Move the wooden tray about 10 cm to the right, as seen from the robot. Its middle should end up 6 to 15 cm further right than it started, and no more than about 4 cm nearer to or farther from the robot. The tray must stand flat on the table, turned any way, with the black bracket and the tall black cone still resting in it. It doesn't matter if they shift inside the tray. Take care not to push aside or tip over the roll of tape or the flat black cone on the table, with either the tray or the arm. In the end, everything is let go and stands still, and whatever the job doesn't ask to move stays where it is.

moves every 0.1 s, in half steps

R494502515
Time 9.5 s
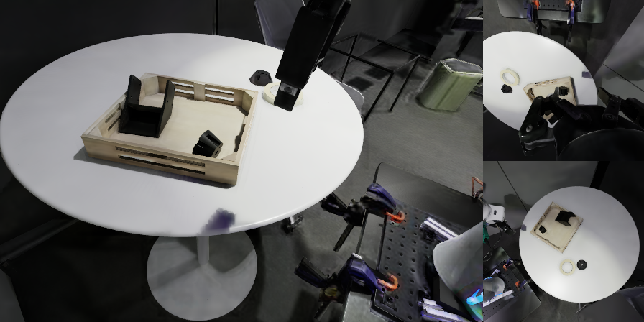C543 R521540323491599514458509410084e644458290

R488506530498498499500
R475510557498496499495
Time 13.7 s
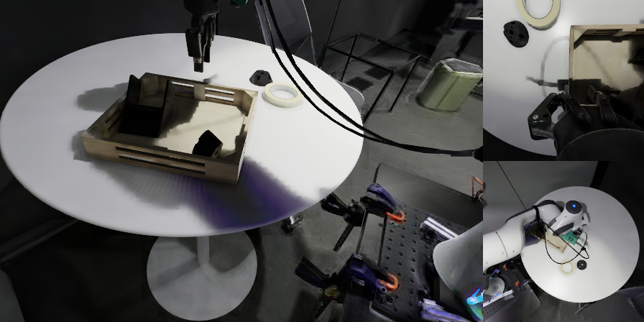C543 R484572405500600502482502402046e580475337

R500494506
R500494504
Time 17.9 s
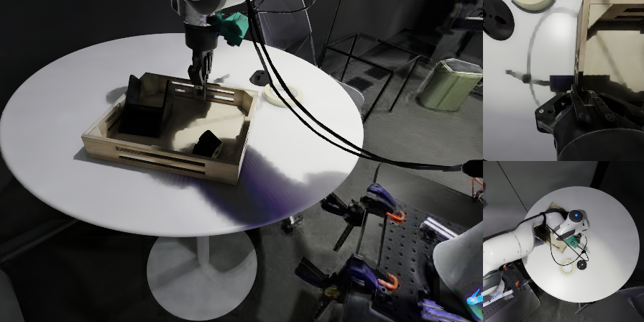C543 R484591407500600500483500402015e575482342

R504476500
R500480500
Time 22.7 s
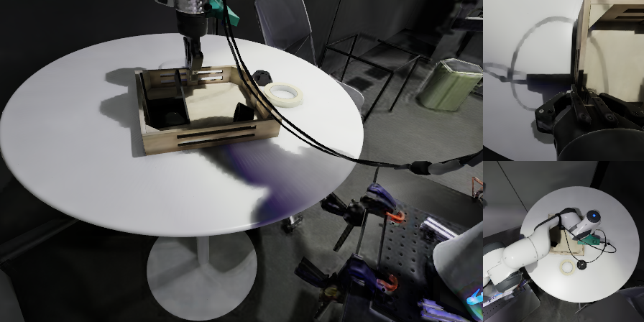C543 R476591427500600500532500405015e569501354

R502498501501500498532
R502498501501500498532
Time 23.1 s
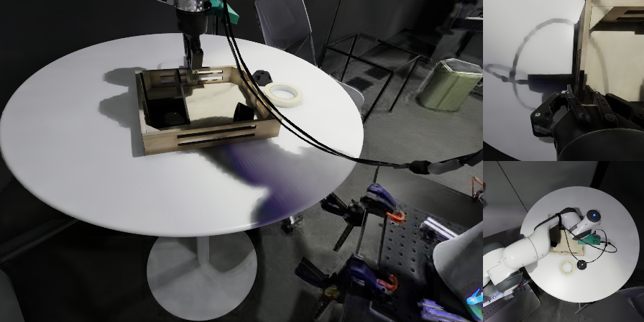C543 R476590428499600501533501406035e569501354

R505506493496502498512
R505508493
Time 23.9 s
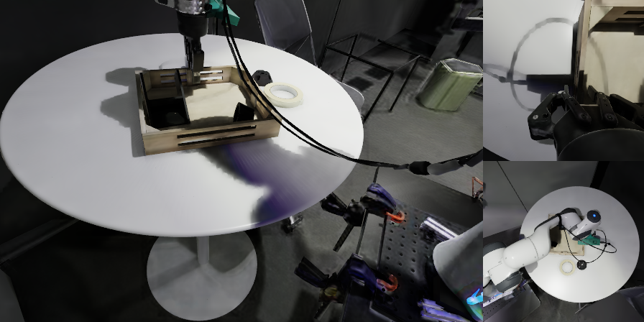C543 R476592427500600500533500405047e569502354

R499496497
R499476497
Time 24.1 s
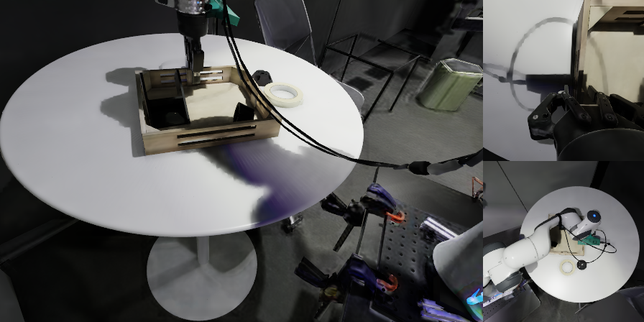C543 R476591427500600500532499405047e569502354

R498456499
R498420499
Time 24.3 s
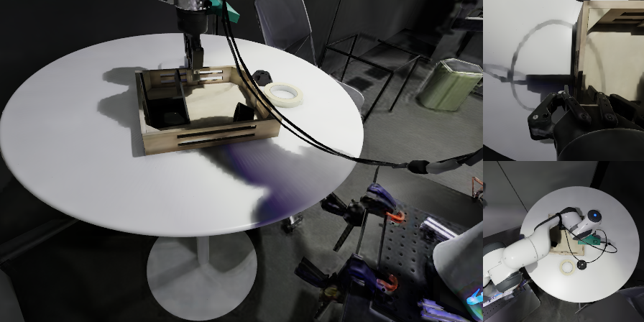C543 R476590427500600499532499405047e569502354

R501390498
R502370496500500500521
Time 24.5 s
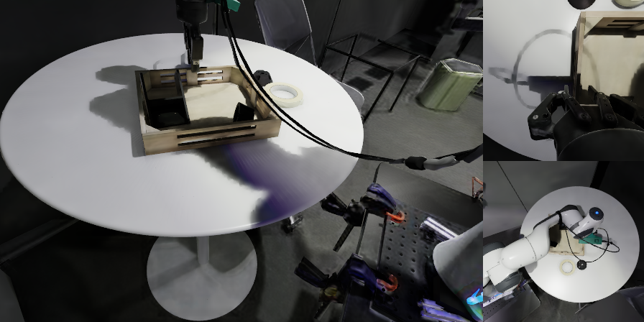C543 R476582428500600499532499405048e569500353

R500364494500500500521
R500386494502498501535
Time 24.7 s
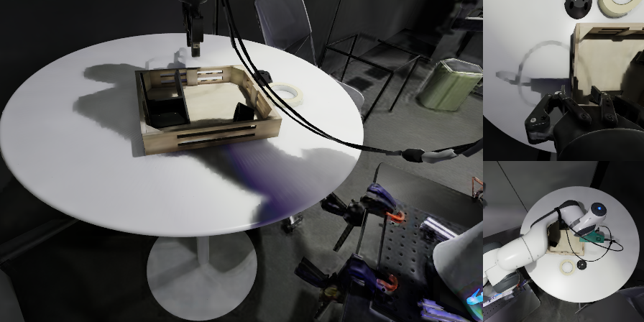C543 R476573428500600499532499405059e570499353

R500412496502498501525
R500452496500498500516
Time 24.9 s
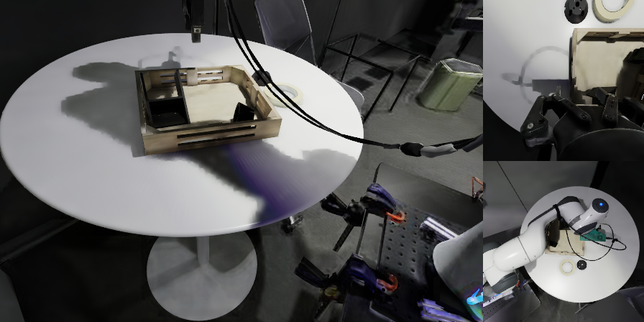C543 R476564428500600500531500405081e570498352

R500480496500498500507
R497496497
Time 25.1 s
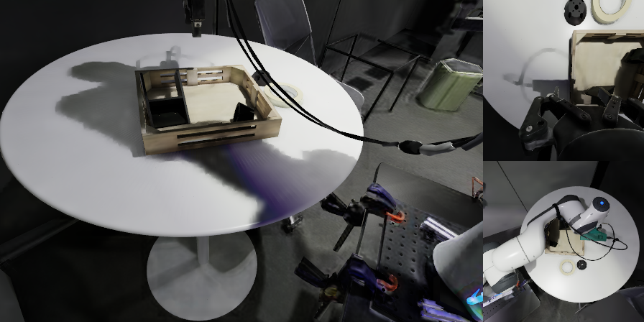C543 R476562428500600500531500405085e570497352

R497502497
R497502497
R497502497
R497502497
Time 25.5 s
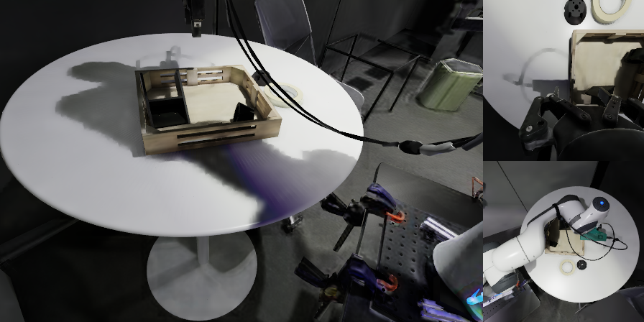C543 R476562427500600500531500405085e570497352

R497502497
hold
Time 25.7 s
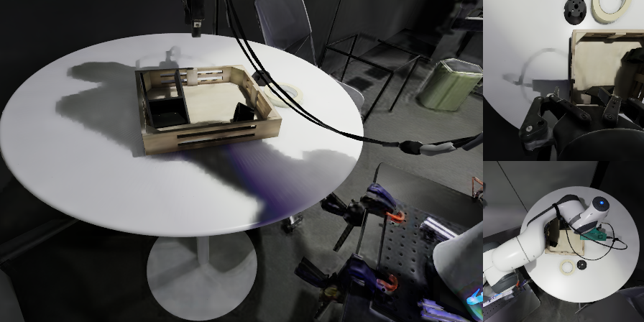C543 R476562427500600500532500405085e570497352

hold
hold
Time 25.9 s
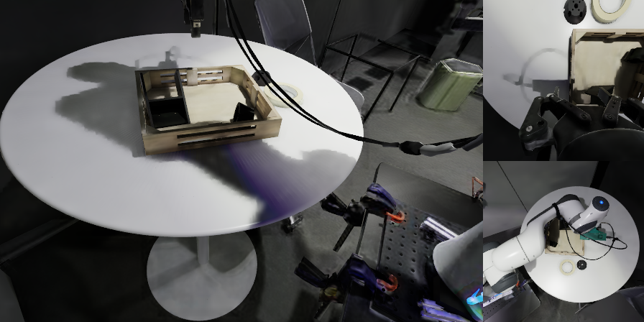C543 R476562427500600500532500405085e570497352

hold
hold
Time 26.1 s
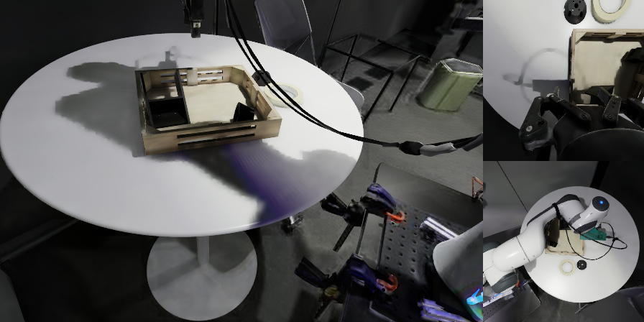C543 R476562427500600499532500405085e570497352

hold
hold
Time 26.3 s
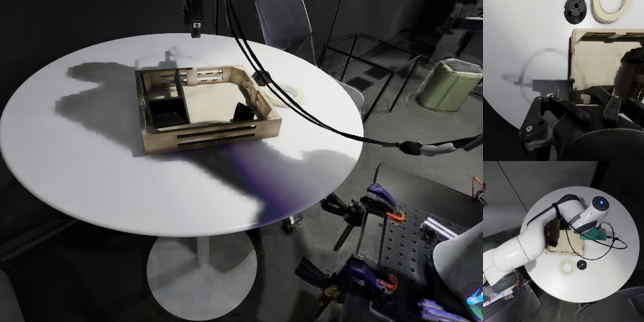C543 R476562427500600499532500405085e570498352

hold
hold
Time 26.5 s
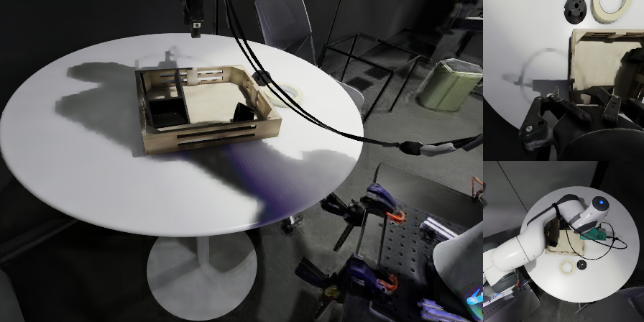C543 R476562427500600499532499405085e570498352

hold
hold
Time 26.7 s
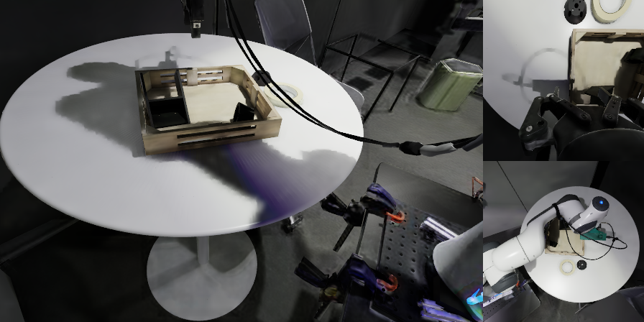C543 R476562427500600499532499405085e570498352

hold
hold
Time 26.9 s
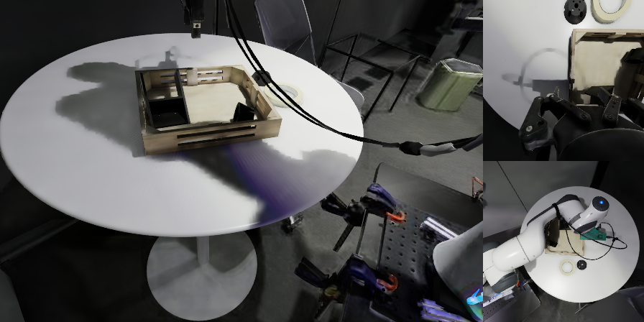C543 R476563427500600499532499405085e570498352

hold
hold
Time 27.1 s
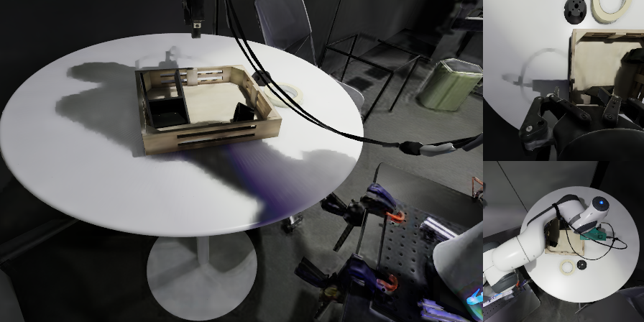C543 R476563427500600499532499405085e570498352

hold
hold
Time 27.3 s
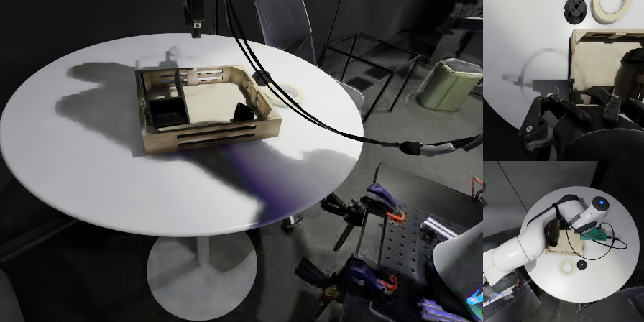C543 R476563427500600499532499405085e570498352

done
